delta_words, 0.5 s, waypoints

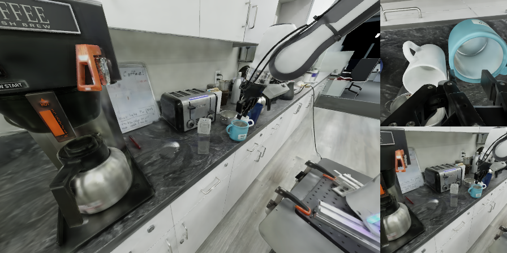R 249 250 550, -11 98 18, -81 1 -58, 38. Camera 368, -1 49 87, 100 2 0

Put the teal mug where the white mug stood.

R left 34 up 12 near 46 tipnear 1 ccw 6 close 1
